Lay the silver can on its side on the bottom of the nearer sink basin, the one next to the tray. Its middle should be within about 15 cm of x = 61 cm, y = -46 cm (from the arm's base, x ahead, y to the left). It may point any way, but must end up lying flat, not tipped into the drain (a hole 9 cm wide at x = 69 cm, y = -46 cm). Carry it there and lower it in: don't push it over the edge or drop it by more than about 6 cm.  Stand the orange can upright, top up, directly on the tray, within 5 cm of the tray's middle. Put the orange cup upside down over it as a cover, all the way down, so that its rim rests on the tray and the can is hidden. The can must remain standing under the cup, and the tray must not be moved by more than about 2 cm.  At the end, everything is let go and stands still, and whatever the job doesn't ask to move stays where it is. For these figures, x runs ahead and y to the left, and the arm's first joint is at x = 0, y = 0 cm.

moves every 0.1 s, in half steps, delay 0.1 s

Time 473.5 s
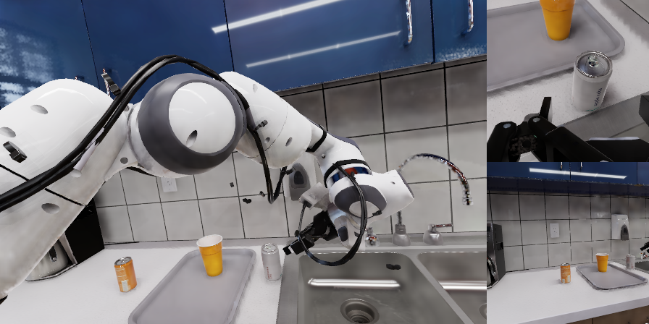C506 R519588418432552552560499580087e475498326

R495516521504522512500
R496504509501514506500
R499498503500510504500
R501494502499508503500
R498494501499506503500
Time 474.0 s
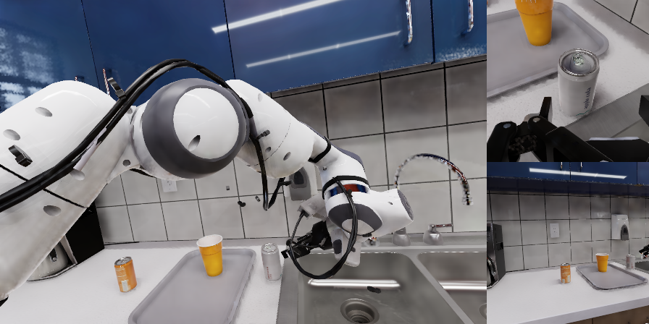C506 R519592421435548559567499574087e475499326

R498492501499506503500
R497492499499506503500
R496494497
R498494496
hold
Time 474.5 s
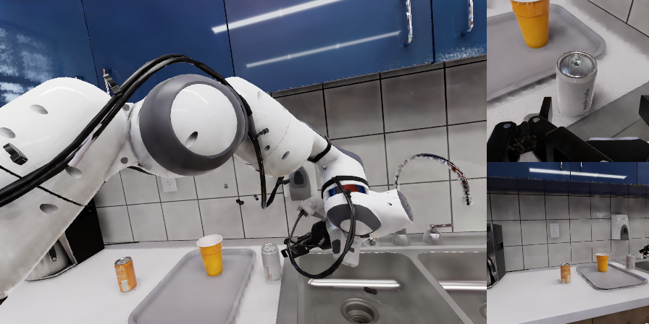C506 R519591421436547561569500572087e475498325

hold
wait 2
R501504502
R492510506
R485518510
R465534520
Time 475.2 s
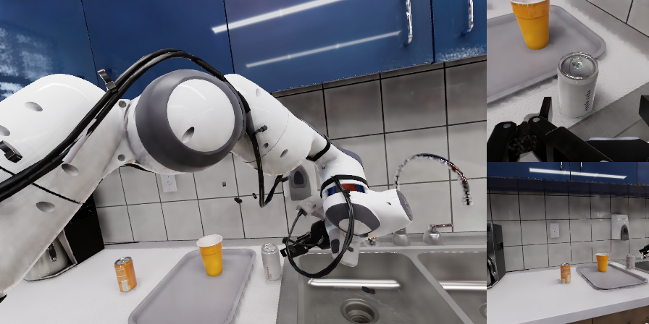C506 R519591421437547561570501572087e474497325

R449548528
R439556538
R434560543
R441556544
R450552542503496496500
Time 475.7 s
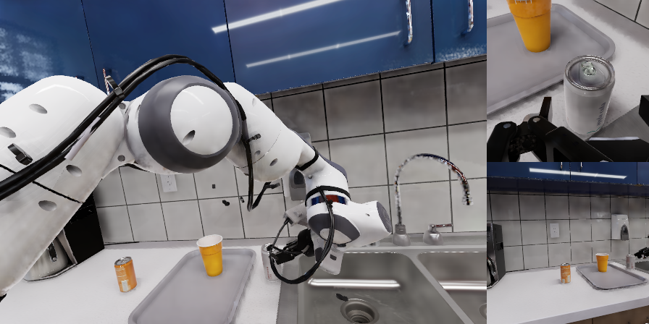C506 R509598427437547562571502571087e473497328

R464544534503496496500
R473538530
R483530524
R489524519503496496500
R496520513503496496500
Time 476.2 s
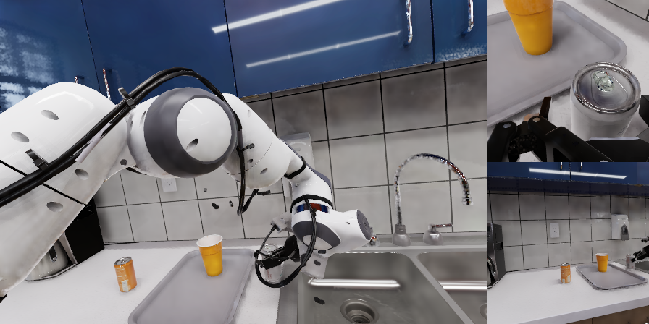C506 R502603432436547561570503571087e471498331

R500516509504498495500
R505514509504498495500
R504514507504498495500
R501514506
R501514506
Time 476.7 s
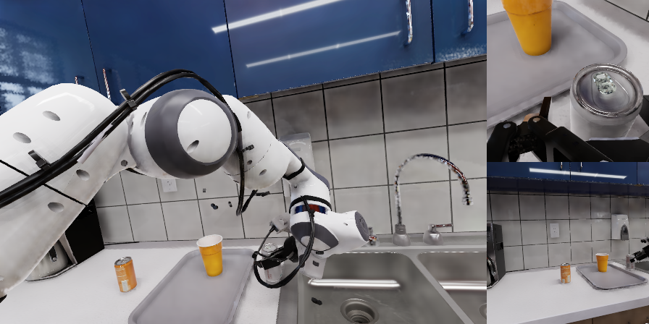C506 R501604433436547562570502571087e471499331

R501514506
R503510505
R505506504
R506500504
R506498504
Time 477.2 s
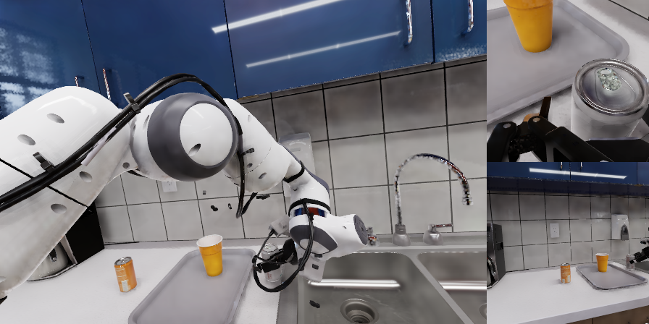C506 R501605434436547562570500572087e471500332

R505498502
hold
hold
hold
hold
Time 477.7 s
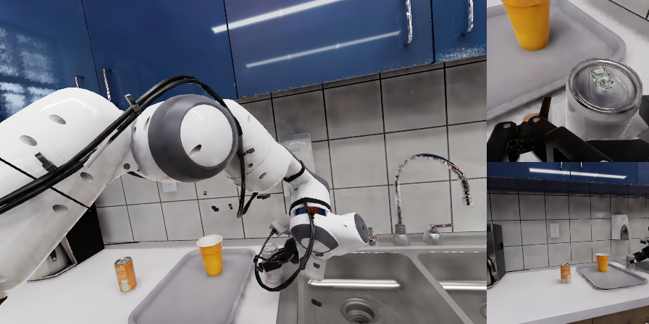C506 R502605434437547562570499572087e471500332

R497498499
R497496499
R497496499
R497496499
R497496499
R497496499499498503460
R497496499499500503460
R499498498498500501460
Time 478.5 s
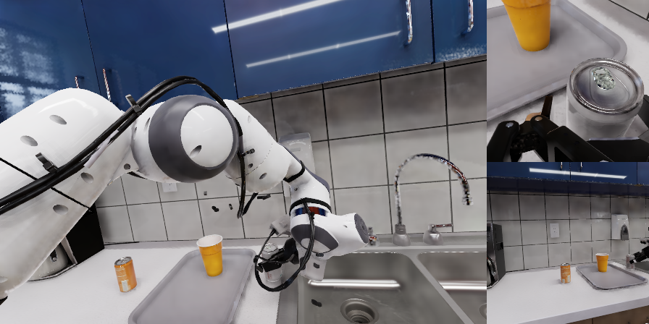C506 R502605434436547561569500572080e471500332

R501500497498500501460
R501498497500500500460
R499498498500500500460
R503482496496498497460
R504464495495498496460
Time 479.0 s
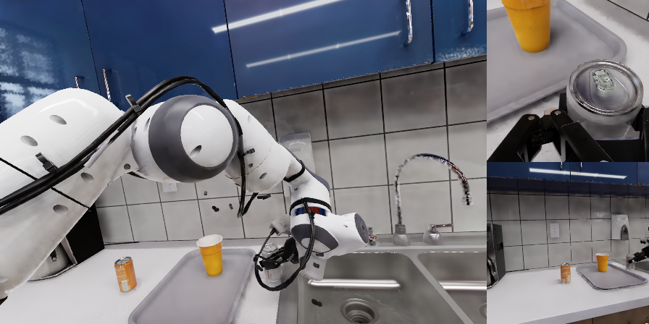C506 R502605434436547561570501572058e471500332

R527436479486496485490
R548410462476492474490
R589420432464490460490
R616440411456488450490
R636470396453488443490
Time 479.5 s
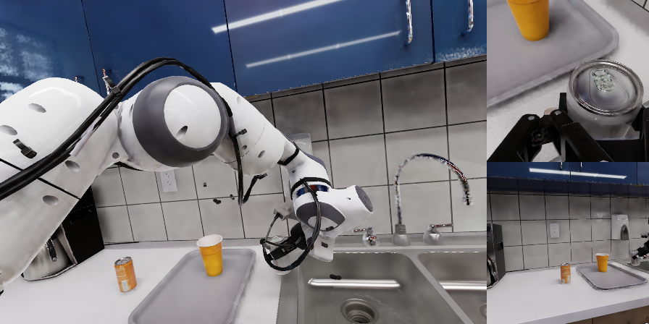C506 R511597429441561553567501574058e468495331

R645498394452488442490
R652514397451488440490
R656520401453486439490
R657534408453486434490
R659546411454484432490
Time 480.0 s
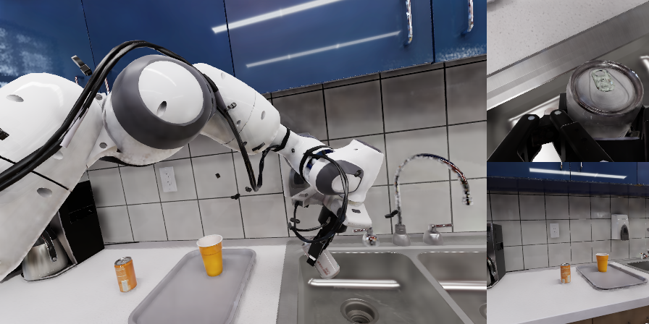C506 R538596407466591525562502579058e465493332

R648572421454484429490
R635588430454482429490
R611606445456482433490
R591618453461482437490
R567622463466484443490
